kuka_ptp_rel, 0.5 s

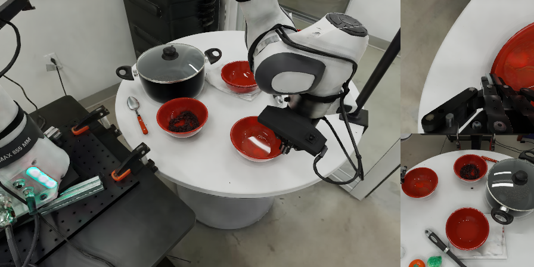R joints -30 43 -6 -110 13 151 -46, 483 -351 63, -1 6 -100, -1 100 6, 4. Camera 60 -468 576, 46 47 -75, 69 -72 -3

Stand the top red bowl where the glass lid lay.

PTP_REL {A1 -0.04, A2 -0.03, A3 0.05, A4 -0.09, A5 -0.05, A6 0.05, A7 0.02}
GRIP(0.4)
